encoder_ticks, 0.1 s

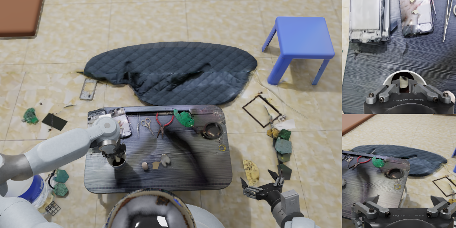R joints -120 74 72 135 20 -32 -36, 296 -335 450, 78 20 -59, 25 -97 0, 102. L joints -2 -43 62 -101 -149 21 -71, 428 173 310, 7 1 -100, 17 -99 1, 17. Camera -40 -24 1542, 47 -2 -88, -4 -100 0
681,2895,2864,3587,2280,1686,1639,102,2028,1553,2756,904,354,2283,1237,17

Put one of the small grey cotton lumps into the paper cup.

681,2895,2864,3587,2280,1686,1639,102,2027,1549,2758,910,354,2283,1235,21
